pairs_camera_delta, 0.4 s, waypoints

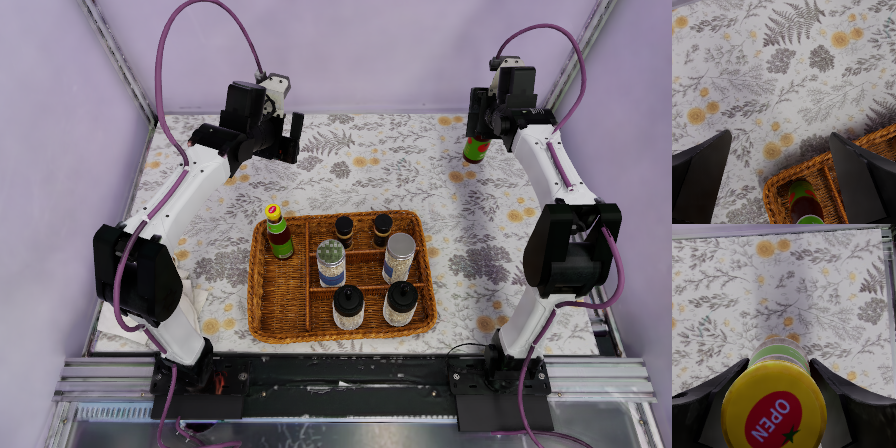R 333 -219 975, 6 -35 93, 100 4 -5, 52. L -125 -173 935, 28 -32 91, 94 28 -19, 85. Camera 953, -2 -51 -86

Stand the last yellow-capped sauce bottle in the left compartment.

R: position x=+1 y=+4 z=+12 rotation rx=-1.2 ry=-0.3 rz=+0.0 grip=-41 | L: position x=+0 y=+4 z=+2 rotation rx=-0.6 ry=+0.1 rz=+0.5 grip=+1
